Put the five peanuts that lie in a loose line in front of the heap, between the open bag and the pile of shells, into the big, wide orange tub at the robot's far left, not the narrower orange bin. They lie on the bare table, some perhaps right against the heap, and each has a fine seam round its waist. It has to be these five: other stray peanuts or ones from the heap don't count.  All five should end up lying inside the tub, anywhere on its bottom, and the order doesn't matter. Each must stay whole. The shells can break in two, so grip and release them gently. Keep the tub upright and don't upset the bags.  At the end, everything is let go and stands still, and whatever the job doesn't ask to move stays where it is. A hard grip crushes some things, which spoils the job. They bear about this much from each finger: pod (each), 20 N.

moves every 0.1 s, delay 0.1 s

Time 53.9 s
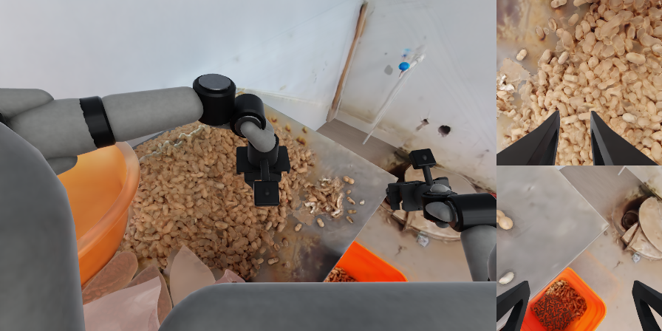C546 R606630354513569572598481501089e586600238 L509606336499600501400499503026e432537294

L550543498499531499500e554528527
L549544497498531498500e557527522
L540542498499528499500
L536540497499524498500
L526536496498519498500
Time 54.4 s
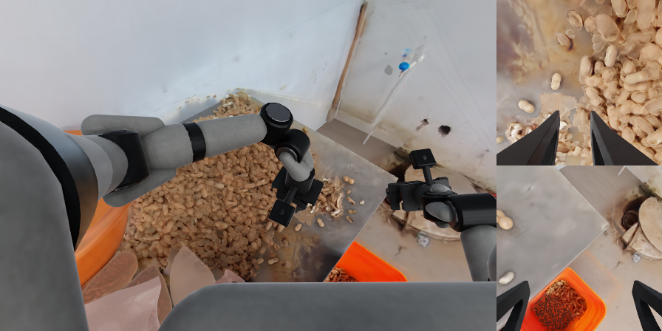C546 R606630354513569572598481501089e586600238 L528629337498600502415497553026e456552305

L518533495498515498500
L511524495498511499500
L508518494498507499500
L506508496498503498500
L504502497e503495501
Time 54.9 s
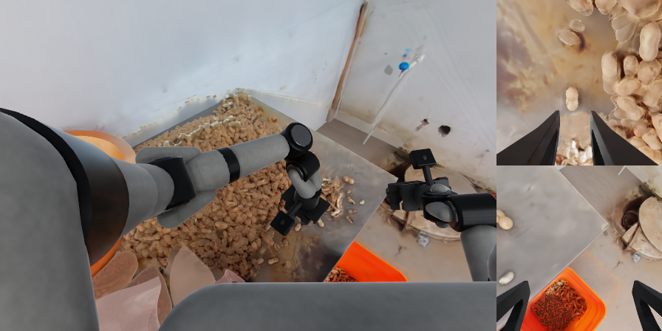C546 R606630354513569572598481501089e586600238 L533642337498600502429498570026e468563304

L501500498e501492502
hold
L500498501
hold
hold
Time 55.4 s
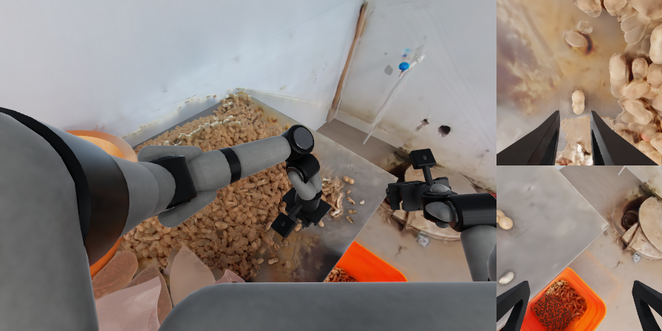C546 R606630354513569572598481501089e586600238 L534643335500600500429500570026e468563304

hold
hold
hold
L500501501
L500504502
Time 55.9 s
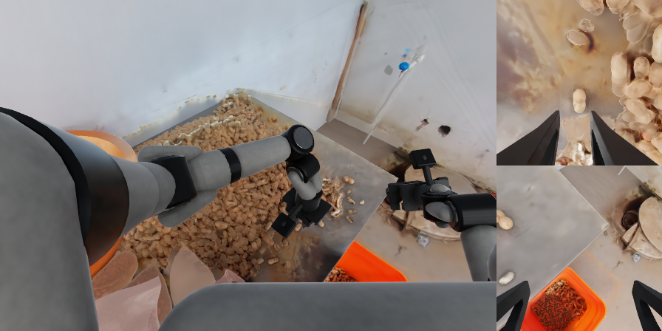C546 R606630354513569572598481501089e586600238 L534643335500600500429500570026e468563304

L499505501500499501500
L501504500e504494502
L502506499e504493502
L501504499
L501503502
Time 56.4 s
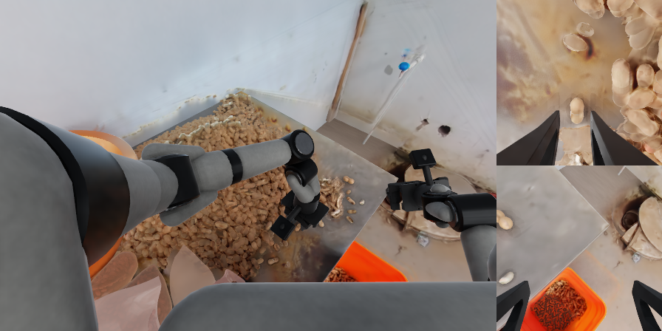C546 R606630354513569572598481501089e586600238 L533646336500600499428500569026e469562304

L502504501
L502503500
L502503500
L502505499e503495501
L501505498e503494501
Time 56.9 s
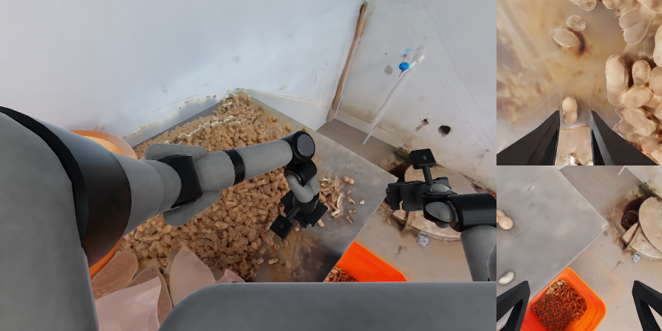C546 R606630354513569572598481501089e586600238 L534648337500600500428499569026e471562304

L500504499
L501502501
L500500500
L500500500
hold
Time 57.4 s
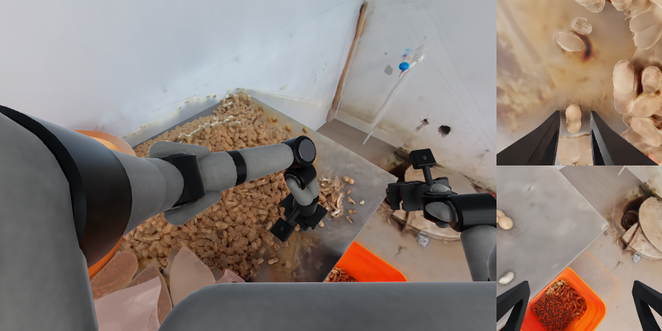C546 R606630354513569572598481501089e586600238 L534650336500600500428500569026e472562305

hold
L500500500500500500495
L500500500500500500495
L500499500500500500492
L500499499500500500492
L501499499500500500492
L500499500
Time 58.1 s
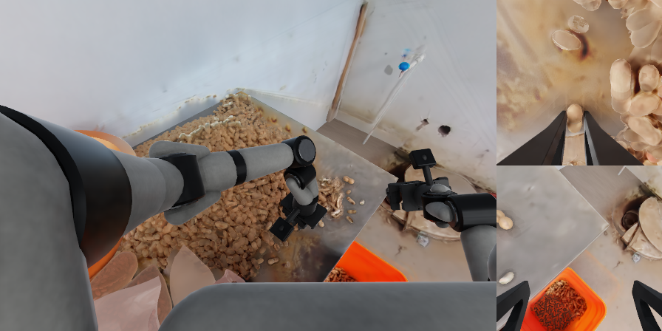C546 R606630354513569572598481501089e586600238 L534650337499600501428499569014e471561305

hold
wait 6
L499487500499497500500
L499475500500494500500
L491457502501487500500
L479444507502481501500
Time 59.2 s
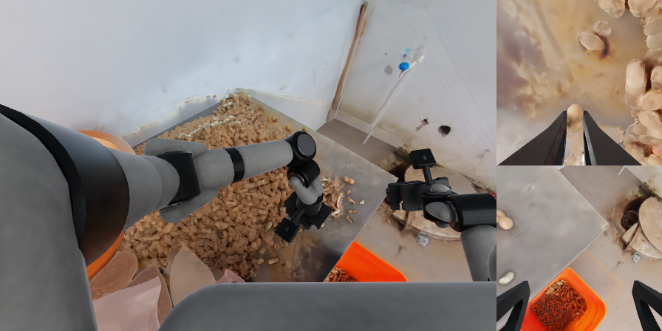C546 R606630354513569572598481501089e586600238 L536644334501600498424502565013e468559305

L464440507501476502500
L455441506501472503500
L448446505501469503500
L446450505501469503500
L443457504500469503500
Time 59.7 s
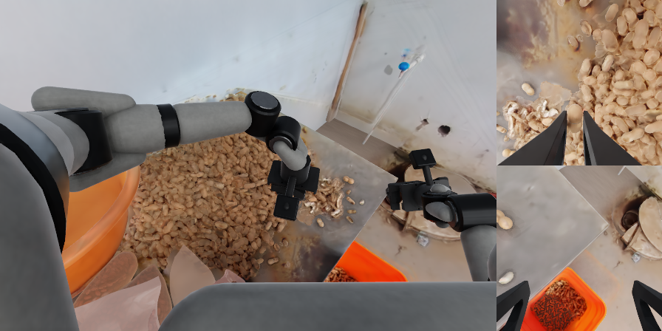C546 R606630354513569572598481501089e586600238 L522615335502600499403502524013e445539301

L442460502501468503500
L441464501501468502500
L440465501500469502500
L439468501500468502500
L440469500501468502500
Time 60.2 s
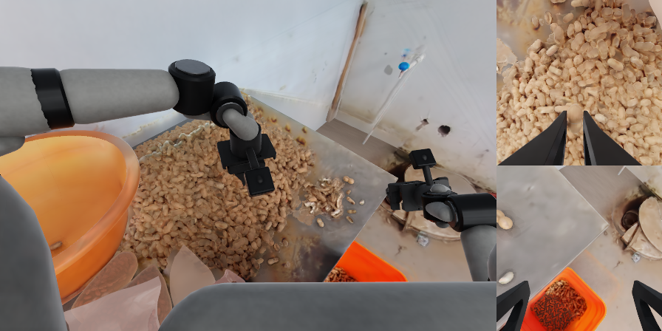C546 R606630354513569572598481501089e586600238 L496597336501600499405501470013e425521285

L439472499501469501500
L439474499501469501500
L438477499501468501500
L439478498501468500500
L438481498501468500500
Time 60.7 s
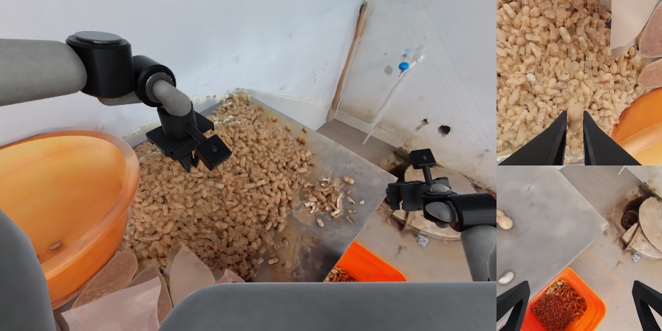C546 R606630354513569572598481501089e586600238 L467586335500600499434499425013e417508264

L437482498501468500500
L436486498501469500500
L433488499501468501500
L432492498501468501500
L433494498501468500500
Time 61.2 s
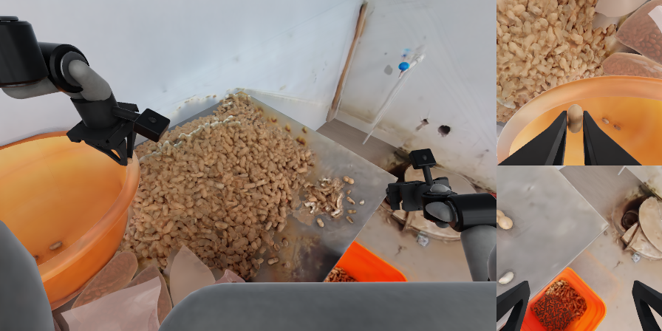C546 R606630354513569572598481501089e586600238 L436580334500600499482499402013e415502250

L431500498501468500500
L429505497501468501500
L431516496500470501500
L434524496500472500500
L444539497500476500500
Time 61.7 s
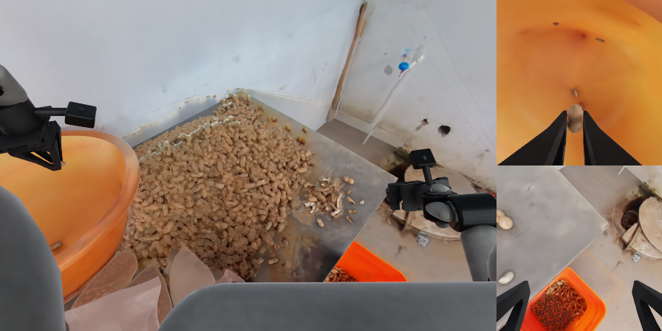C546 R606630354513569572598481501089e586600238 L402583333500600499535499406013e414503248

L454550498500481500500
L472562500500488499500
L480566500500491499500
L489569500500495499500e492538523
L494570500500497500500e494542522
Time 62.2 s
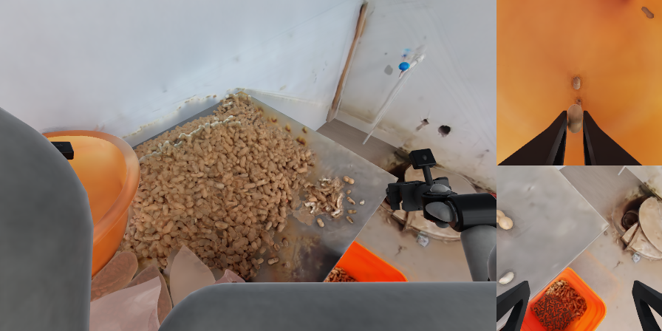C546 R606630354513569572598481501089e586600238 L382610332500600500560500420013e412515259

L498569496
L500567493
L501551498
L501539502
L500525504
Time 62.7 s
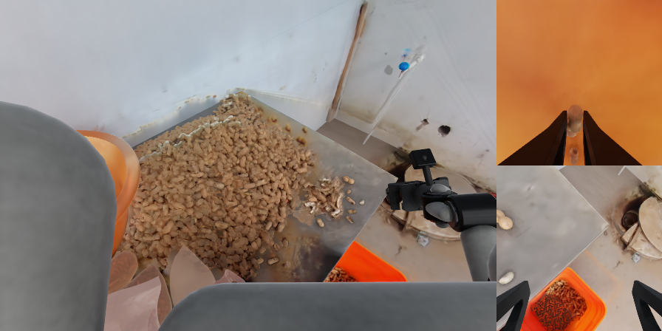C546 R606630354513569572598481501089e586600238 L381641330500600498561498421013e411533268

L500518503
L500508503501500500510
L499501502500500500510
L498497502501500500507
L498496503
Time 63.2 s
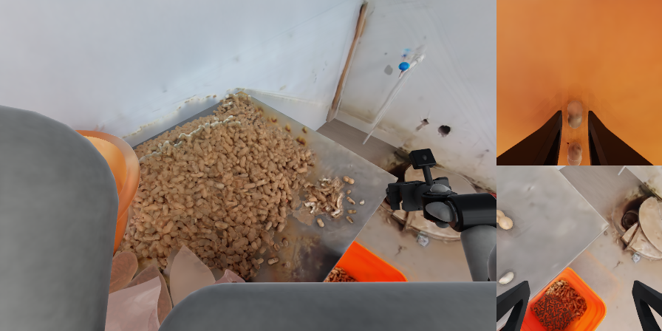C546 R606630354513569572598481501089e586600238 L381647331500600499561499421022e412539271

L498496502
L498497502
L499497502
L499497501
L499498500
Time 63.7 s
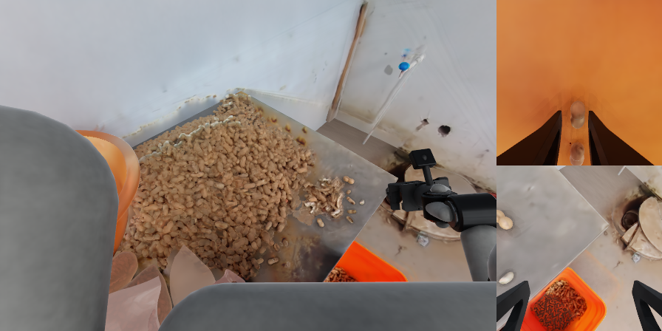C546 R606630354513569572598481501089e586600238 L381647332501600500561499421022e412538270

hold
L500487501
L500474501
L498452500
L496436500
L497425500
L499422499500499502500
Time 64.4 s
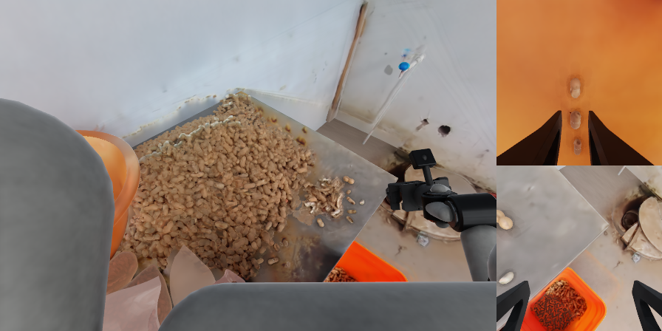C546 R606630354513569572598481501089e586600238 L382630332501600500560499420022e411527265

L507423498500501501500
L512425497
L523430495500503500500
L531435493500505501500
L547448491500507501500
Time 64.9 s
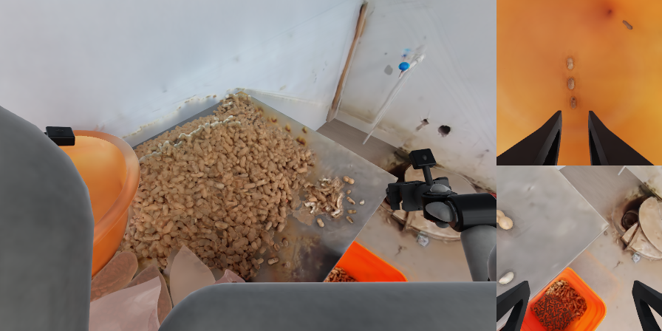C546 R606630354513569572598481501089e586600238 L390595332501600500557499418022e412508253

L556457490500508500500
L564472489500510499500
L566481489500511499500
L568492488500512499500
L570497489501513498500
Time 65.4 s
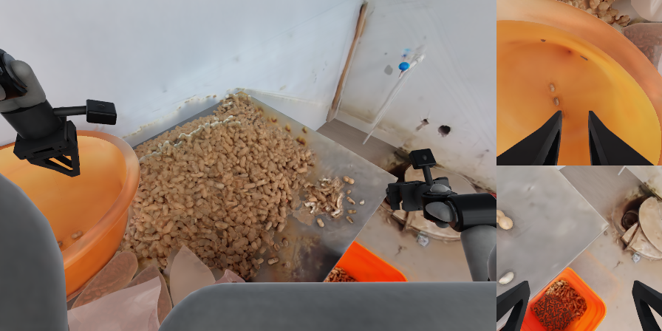C546 R606630354513569572598481501089e586600238 L421579327502600500542500409022e415501244

L570504490501514497500
L573509491501514496500
L571517490501513495500
L571521490501513495500
L569526490500511494500
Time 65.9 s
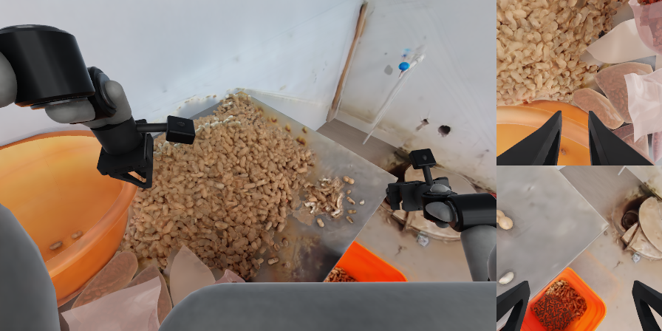C546 R606630354513569572598481501089e586600238 L455583323507600503521502402022e415504250

L569532487499510493500
L566537487499507493500
L564540487499505493500
L562546487498503493500e516544552
L559549487498500493500e521550547
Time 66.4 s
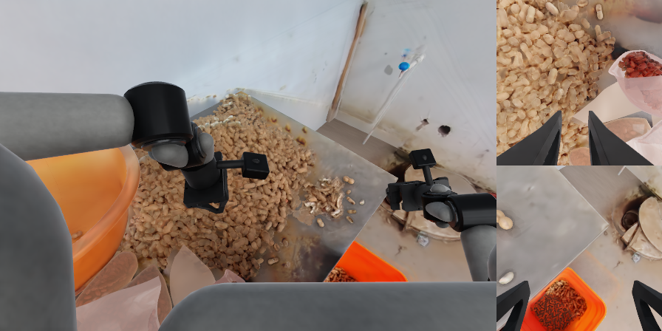C546 R606630354513569572598481501089e586600238 L487601320518598504509502400022e417519272

L552551490499496494500
L550553489499494493500
L540553489499492494500
L532550490499490495500
L521542493499490497500
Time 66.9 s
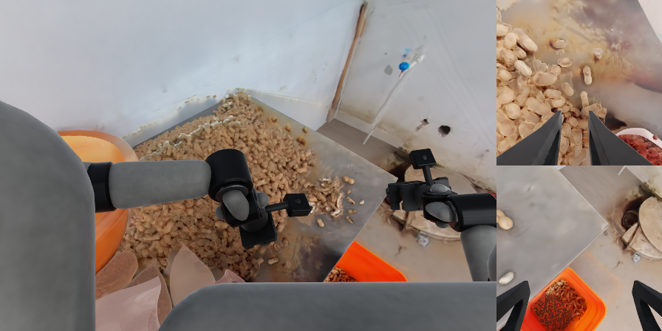C546 R606630354513569572598481501089e586600238 L509627316527596507519502402022e427548287

L514536493498490498500
L509525495499492499500
L506518498500494499500
L504508497
L501502499e500508495
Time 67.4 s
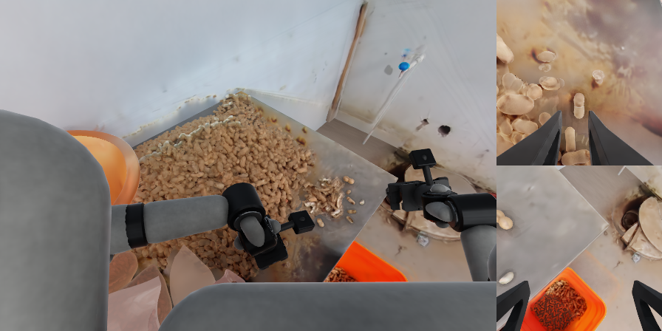C546 R606630354513569572598481501089e586600238 L513641315528595510532501405022e431565284

L501498500e500505496
L501499497
L501499497
L501499497
hold
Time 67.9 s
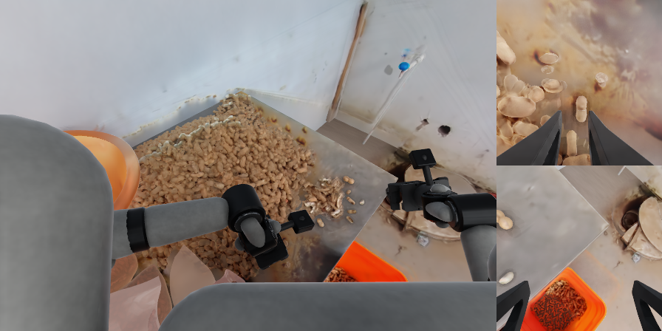C546 R606630354513569572598481501089e586600238 L513642315528595511534501406022e432567283

hold
hold
L501498499
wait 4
L500502499
L500505499
L501506499
L500504500
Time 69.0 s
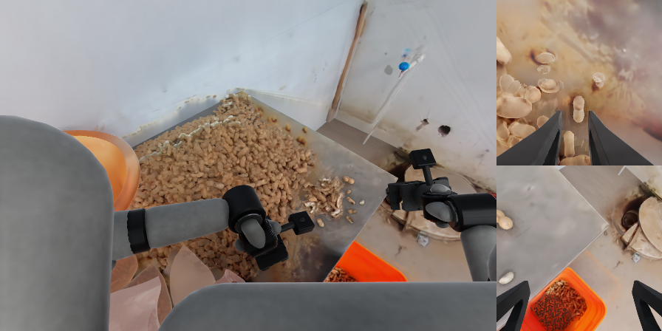C546 R606630354513569572598481501089e586600238 L514643315528595511533501406022e432568283

L500505499e501509493
L500506501e501511491
L501507498
L501506499
L500505502
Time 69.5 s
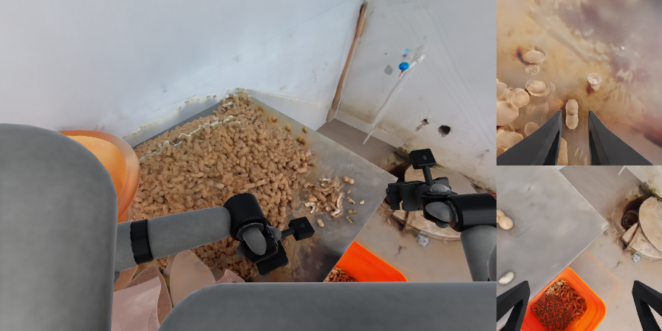C546 R606630354513569572598481501089e586600238 L514646313528595510533500406022e432572280

L499507501
L500506501e501506494
L500505501e501507494
L499503499499499500495
L500499500500499499495
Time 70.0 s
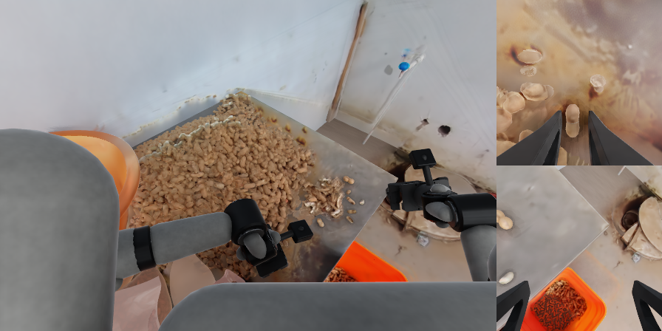C546 R606630354513569572598481501089e586600238 L514649313528595510533500406022e433574279

L500499501500499500492
L499499502500500500492
L498499503501500500493
L499498503
L499499502
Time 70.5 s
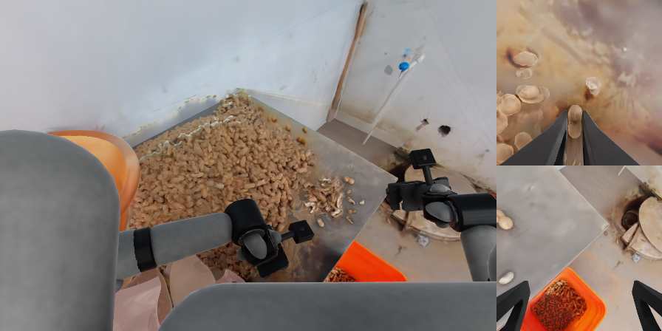C546 R606630354513569572598481501089e586600238 L515649313529595509533499406012e433574279

L499499502
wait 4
L499487500500502500500
L498476500500505501500
L492455500500510502507
L486444499499512502500
L474437501500512503500
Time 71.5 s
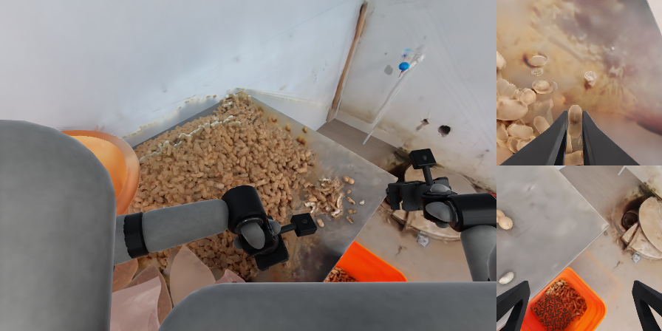C546 R606630354513569572598481501089e586600238 L514638313530595507525499403012e430565281

L464437502500511506500
L455440501499508507500
L451442503500506507500e479410478
L445448501500503508500e482410463
L442448503501501508500
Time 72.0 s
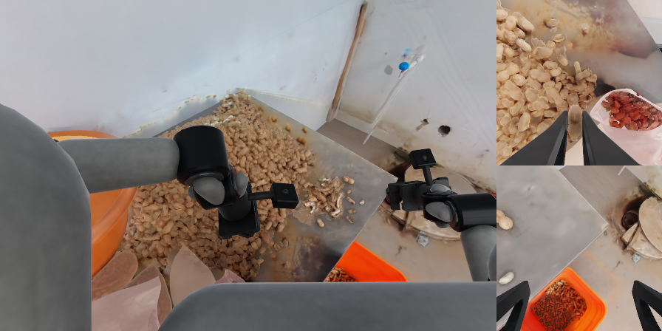C546 R606630354513569572598481501089e586600238 L496609313523597500508498400012e419531277

L439453503501498507500
L436458501500495507500
L433463500499492507500
L433466499500491507500e506468439
L431472499500488506500e508477445
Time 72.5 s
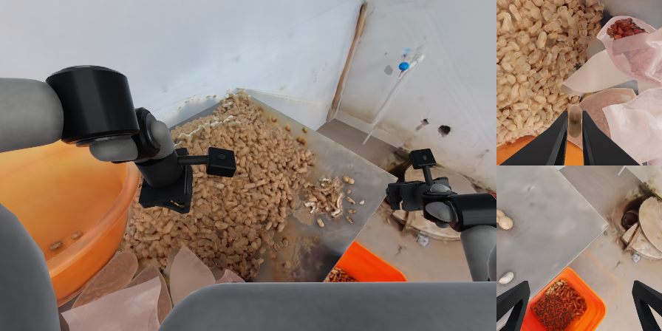C546 R606630354513569572598481501089e586600238 L467589313512599500513499401012e415504251

L429473503500487506500
L429477504500487505500
L429484499499486504500
L428490498499486503500
L428494498499487503500
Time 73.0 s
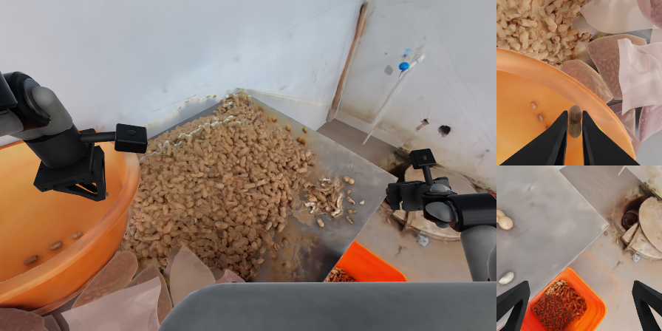C546 R606630354513569572598481501089e586600238 L432580314503600501534500406012e418499232

L429502498499487502500
L430509496499488501500
L433518496499489500500
L435524498499489500500
L444538499499491500500
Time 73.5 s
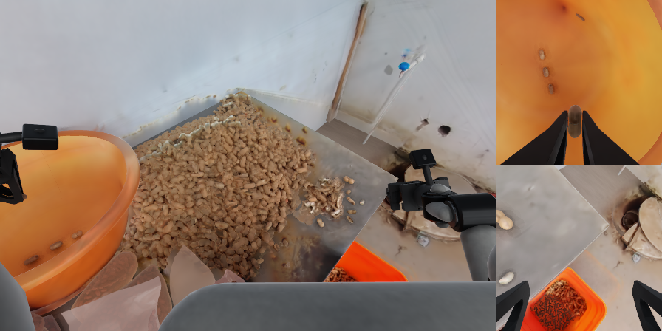C546 R606630354513569572598481501089e586600238 L395583313500600500553501415012e417499232

L455549501499494499500
L470561501499496498500
L478567500499497499500
L489571501
L495572501
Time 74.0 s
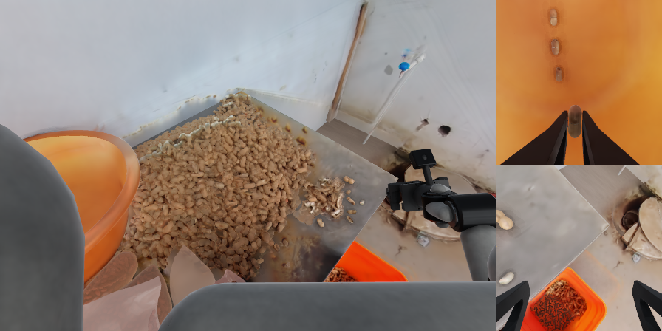C546 R606630354513569572598481501089e586600238 L374609313499600500561501421012e413508248

L500568501500499499500
L503563500
L504552501
L504543501
L504530501
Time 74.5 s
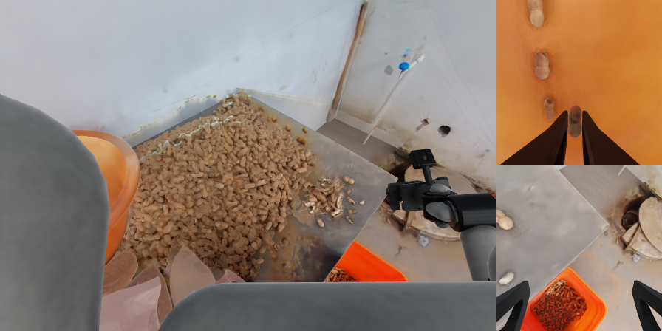C546 R606630354513569572598481501089e586600238 L372638313499600500562501421012e411524262

L504521501
L503511501500500499515
L502504502500500500515
L501499502500500500510
L502499502
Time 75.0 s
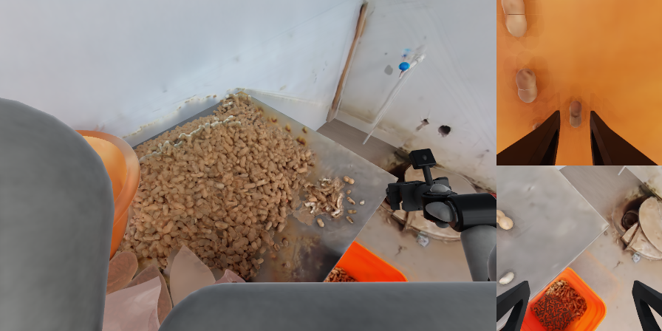C546 R606630354513569572598481501089e586600238 L373646313500600500562500421025e411530265

L502499502
L501499502
L501499501
hold
hold
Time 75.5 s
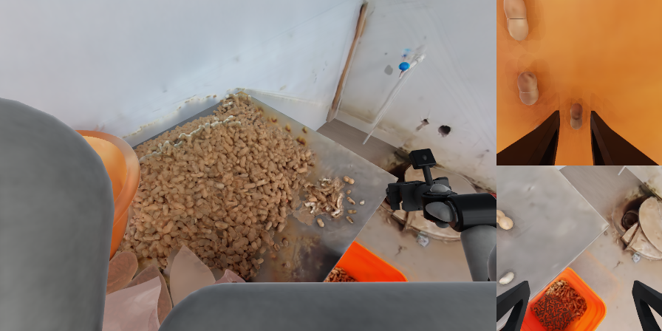C546 R606630354513569572598481501089e586600238 L373646313500600500562500421026e411530265

hold
L500487499
L500475499
L499453501
L494437500
L496427500501500501500
L500424500
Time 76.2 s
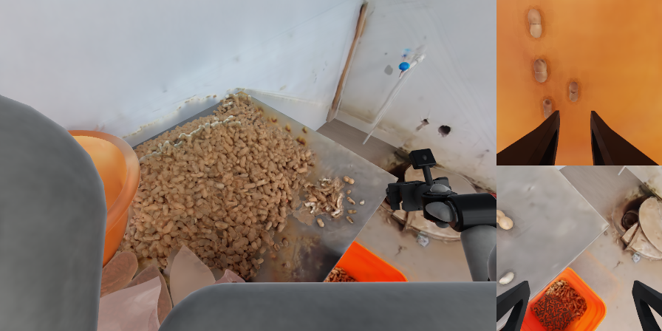C546 R606630354513569572598481501089e586600238 L375629314501600499561499421026e411519258

L507425500501502500500
L512426501501504500500
L524432503501507501500
L533438504501510501500
L548450505501514500500
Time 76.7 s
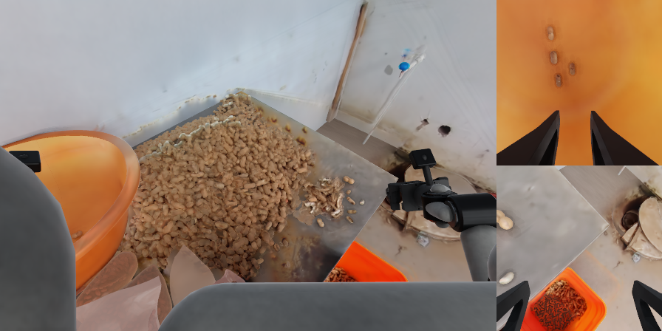C546 R606630354513569572598481501089e586600238 L383595315500600500554499416026e415503242

L554459506500516500500
L562472506500519500500
L565480508500520500500
L567489507500521500500
L567493509500521500500
